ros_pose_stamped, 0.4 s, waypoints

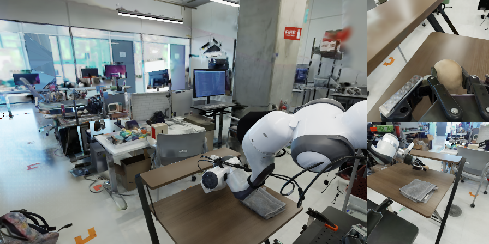R 752 -38 70, 44 -76 -48, -89 -45 -10, 41. Camera 96 694 676, 79 -54 -28, -56 -83 0
pose: {position: {x: 0.7522, y: -0.0382, z: 0.0697}, orientation: {x: 0.718, y: -0.472, z: 0.456, w: 0.232}}
gripper: {position: 0.0407}

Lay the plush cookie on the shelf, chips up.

pose: {position: {x: 0.7359, y: -0.0267, z: 0.1071}, orientation: {x: 0.637, y: -0.678, z: 0.356, w: 0.087}}
gripper: {position: 0.0011}
